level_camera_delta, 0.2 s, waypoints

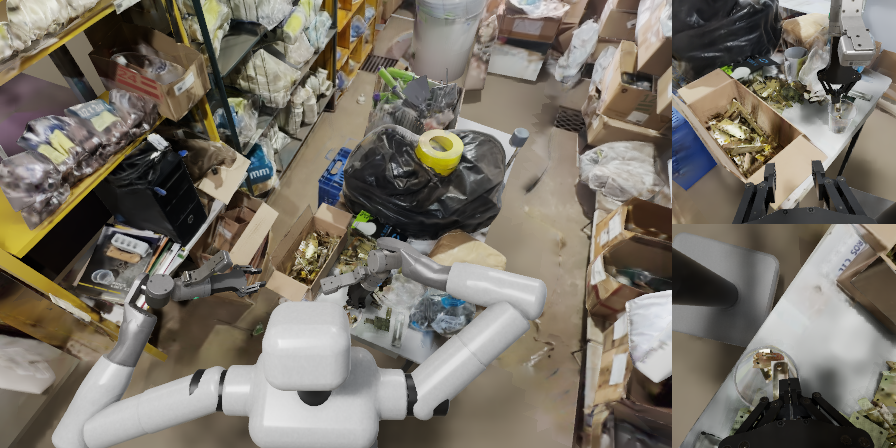R 60 1093 426, -32 94 -9, -28 -1 96, 1. L -197 954 446, 85 40 34, 37 0 -93, 35. Camera 1199, 1 84 55, 100 -2 0

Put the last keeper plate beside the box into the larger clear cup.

R504504492501498495499 L500500500500500500501
